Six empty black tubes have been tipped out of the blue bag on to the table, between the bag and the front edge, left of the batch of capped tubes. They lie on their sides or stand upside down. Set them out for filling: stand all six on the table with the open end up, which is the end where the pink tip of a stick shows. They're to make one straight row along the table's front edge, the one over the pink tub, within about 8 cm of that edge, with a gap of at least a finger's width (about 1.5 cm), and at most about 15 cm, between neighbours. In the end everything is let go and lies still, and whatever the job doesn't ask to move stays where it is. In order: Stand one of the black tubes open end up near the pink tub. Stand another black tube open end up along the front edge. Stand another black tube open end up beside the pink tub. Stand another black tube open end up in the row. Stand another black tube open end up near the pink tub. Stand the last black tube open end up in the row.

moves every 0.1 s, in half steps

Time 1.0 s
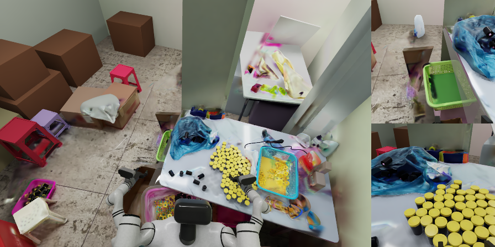C552 R595804382482558579597500522064e583767273 L434807388526559576595498470065e437767279

R484498499500498503485 L514502500497498500485
R469494498496498505485 L529502499493496497485
R446490497494496509491 L553504499489496495490
R432488497493492510500e517494493 L563504499489494495500e512502496
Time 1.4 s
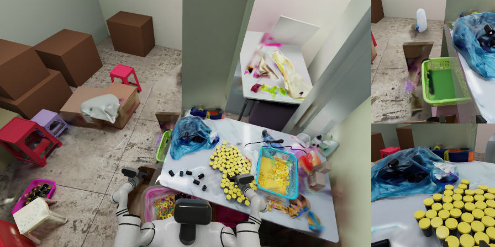C552 R587803382477559577597506524050e582768273 L441808388525563574596493474051e441768280

R429488497493492510500e526492491 L568504498489494495500e507502495
R440486496493494507500 L552504497489492498500
R436486497493494510500 L553504499486490498500
R434488498493492510500e519494509 L560502501488492497500
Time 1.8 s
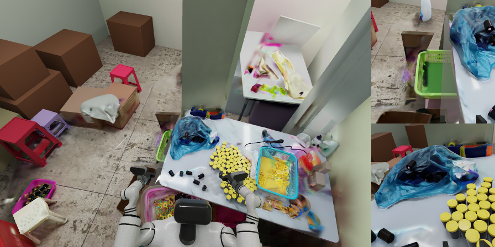C552 R572800381468562572595516528050e585767274 L453809387522569569598488482051e445769282

R434488498489492513500e529490513 L560500501487490495500e502500520
R437486498489492513500 L558502498485488496500e494498529
R452488498494492509500 L537500500490494500500
R452490498493492510500e523492518 L533500501489492498500
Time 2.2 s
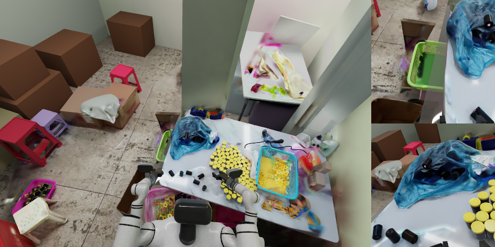C552 R561798380460563566591526531050e588766278 L463810387519575563598483492050e446768287

R442490497487492517500e529488526 L543502501483486497500
R442486497486490515500 L556502499482486496500e504492554
R446488497486490515500 L549500500482486496500
R450488496486488515500 L536500502482486498500
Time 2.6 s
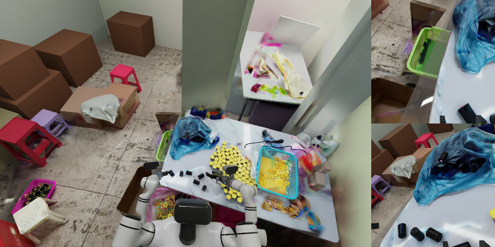C552 R549796379448564557585540533050e592764285 L472811386515583554597479507050e448767296

R457490499484490516500 L538498502483484497500
R463490500486490515500 L536498502483484497500e508480556
R464490498486490515500e518482536 L533500501483484500500e506476557
R469492498483492514500e518480536 L524498503484484502500
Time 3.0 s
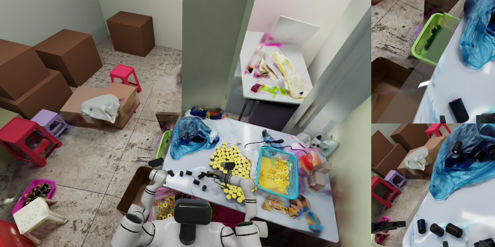C552 R541794379437563545578553533050e594761292 L479812386510589544595478523050e451763307

R473492500483492514500 L522496504484484499500
R474492499483490514500 L521496502484482499500
R477492499483490514500 L524498500484482499500e504466554
R480492500485490513500 L522498499484482499500e497462554
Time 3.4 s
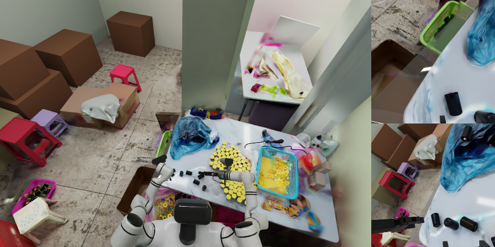C552 R536793378428561533570565531050e595757300 L483812385505594534590481539050e455758317

R481492501485490513500 L508496504485484503500
R488494501490494507500 L506494505491490501500
R491494501490494507500 L511494505493490500500
R489496498485492510500 L508498501487482502500e502464538
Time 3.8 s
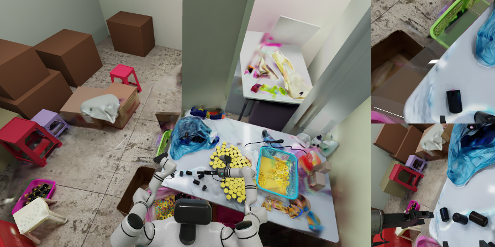C552 R534793378423559523563572528050e595753307 L485812385501597525585486550050e457752323

R491494501489496508500 L508496501491490501500e490466534
R491494501489494508500 L503492508496494501500
R490494500485492510500 L502498503494490502500
R491492501487494509500 L505498504496494501500
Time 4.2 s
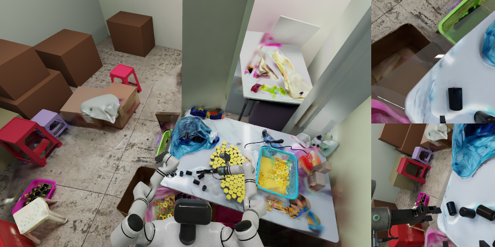C552 R532793378418556514557579523050e594749314 L486812385499598520582490556050e457747328

R491492501490494507500 L504498502e483484514
R496496501495496503500 Le479488512
R498496501 L496496505
R500498500 L498498504
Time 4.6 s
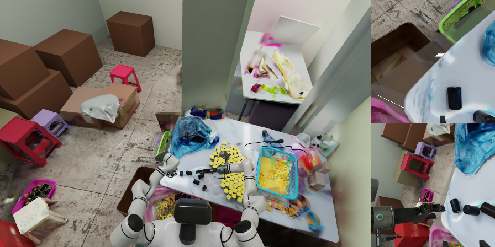C552 R531792378417554510555581522050e593746317 L486812385499598520582490557050e455745330

hold
hold
hold
hold
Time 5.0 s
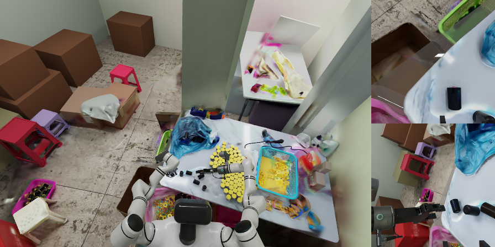C552 R531792378417554510555581522050e593746317 L486812385499598520582490556050e455745330

hold
hold
L500510503
L502522506
L503546510
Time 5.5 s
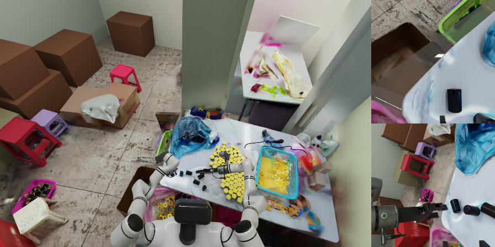C552 R531792378417554510555581522050e593746317 L486815387499598520582489557050e455745330

L507564513e503500500
L506546508e498496504
L504542509
L502554516
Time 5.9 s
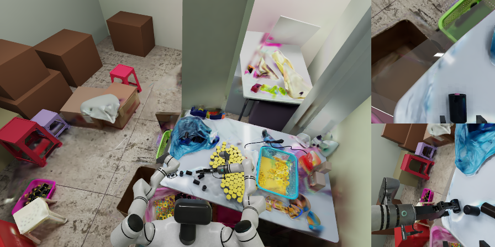C552 R531792378417554510555581522050e593746317 L486826389499598520581490557050e456745330

L505548507
L506528505
L504514502502502499494
L504506499500502500494
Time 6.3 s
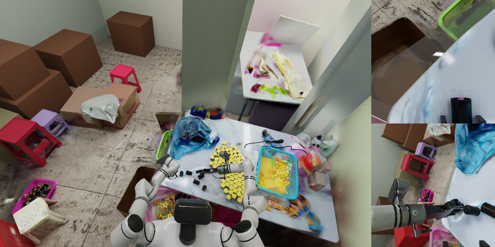C552 R531792378417554510555581522050e593746317 L487832390499598520582489557047e458745330

L502502499500500500460e493492507
L503498498500500500460e491490509
L500486503502502499467
L500476503502502499472
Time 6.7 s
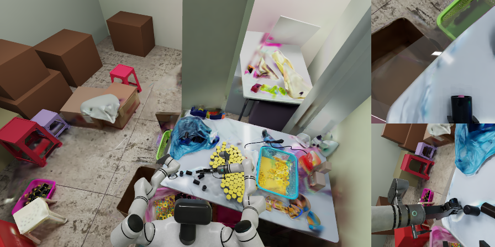C552 R531792378417554510555581522050e593746317 L487830390500598521582489556029e456744330

L510460493505504494472
L522446487512508489472
L534452476518514484490
L546460465522518479490e433536462
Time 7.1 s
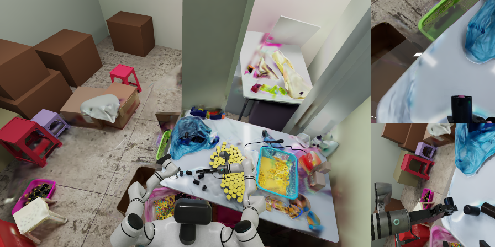C552 R531792378417554510555581522050e593746317 L495819388512594532584473547029e448749326

L553466457524520478490e439532460
L556466458523520481490
L559466458523518481490
L565466456525518480490
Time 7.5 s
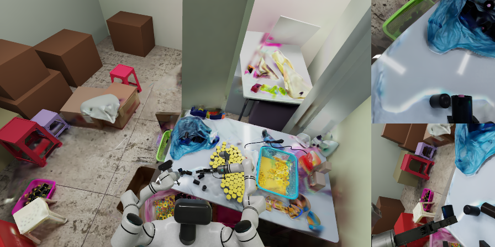C552 R531792378416554510555581522050e593746317 L506809383530583548584453528029e439755317

L557474456523518484490
L548480461519520489490e469504480
L531494471514524502490e469484508
L512504482512526513490
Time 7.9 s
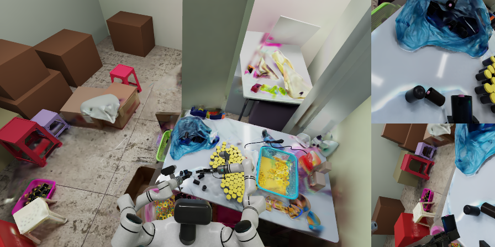C552 R531792378416554510555581522050e593746317 L514804378540574555585448508029e434756314

L505506487523548533490
L506508484533570550490
L501508487536574553490
L499508488534572552490
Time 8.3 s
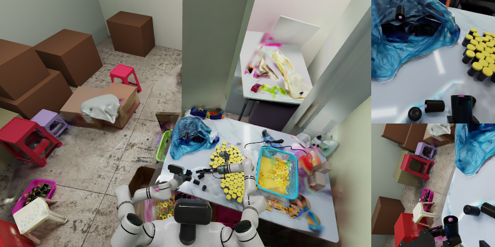C552 R531792378416554510555581522050e593746317 L515804378541573555588483457029e430748322

L497510490524550537490
L497510490511528522490
L497512485503514510490
L495514486498504504490e499502498
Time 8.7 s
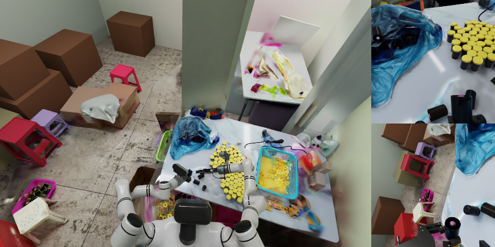C552 R531792378416554510555581522050e593746317 L515803378541573555580500440029e429742327

L494516485
L498514484
L498514484
L498514484
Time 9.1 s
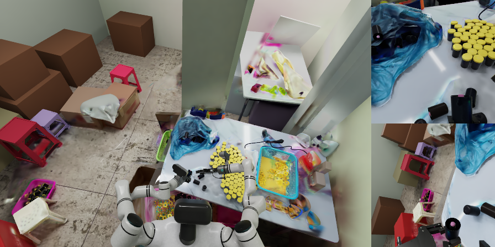C552 R531792378416554510555581522050e593746317 L514804378541573554580500440029e429743326

L499510488
L498506494
L498504497
hold
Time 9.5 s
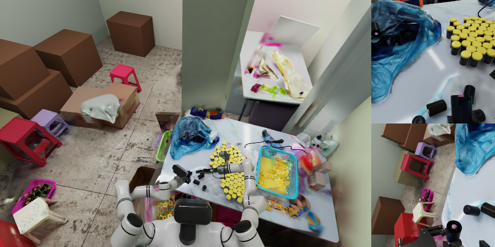C552 R531792378416554510555581522050e593746317 L514805377541574554580500440029e428743326

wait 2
R491504501
R482510503
R459524505
R442534505
